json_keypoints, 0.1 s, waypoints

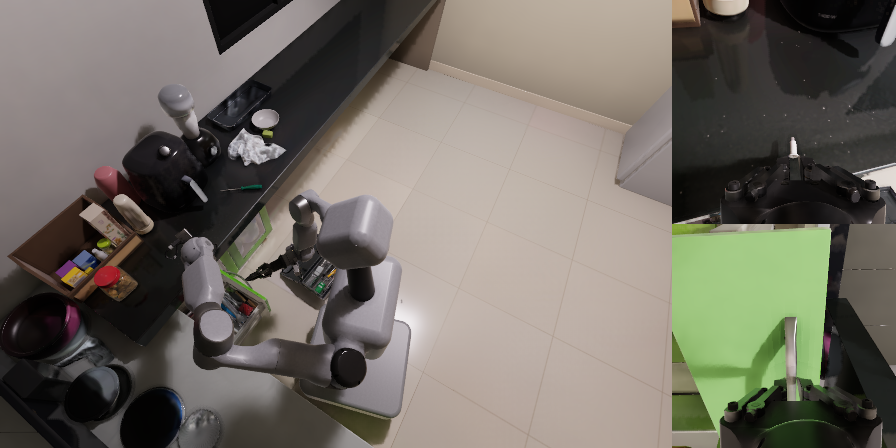R 529 -124 -200, 73 68 0, 0 0 100, 12. L 669 -128 31, 42 -38 -82, -49 -86 14, 10. Camera -15 353 1253, 13 -51 -85, -97 -24 0
{"right": {"points": [441.8, -206.5, -199.7, 529.3, -124.5, -216.1, 529.4, -124.4, -184.4]}, "left": {"points": [618.2, -82.4, 130.1, 661.5, -140.5, 33.3, 676.3, -114.8, 29.2]}}

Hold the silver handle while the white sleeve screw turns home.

{"right": {"points": [441.2, -205.8, -200.4, 529.2, -124.3, -210.1, 529.2, -124.3, -190.1]}, "left": {"points": [619.1, -83.6, 126.9, 664.4, -137.2, 29.1, 674.3, -120.0, 26.3]}}
